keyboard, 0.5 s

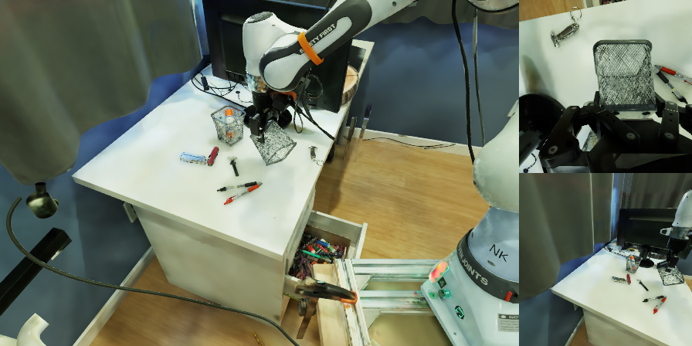R 20 581 777, 7 100 2, -53 5 -85, 76. Camera 712, -1 69 72, 100 1 0

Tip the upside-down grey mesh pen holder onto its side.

> f7 k4 q16 l13 x40
